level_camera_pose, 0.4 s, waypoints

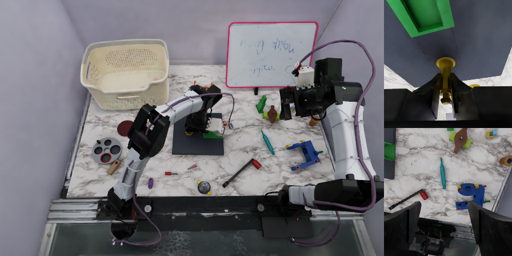R 358 680 444, -11 87 49, 98 0 21, 80. L -2 889 500, -2 100 -1, -25 -1 -97, 17. Camera 940, 1 87 49, 100 -1 0
R590670361489587549598500521080 L500722375498600499475499403017

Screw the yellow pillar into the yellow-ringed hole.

L500723374500600500471500404000
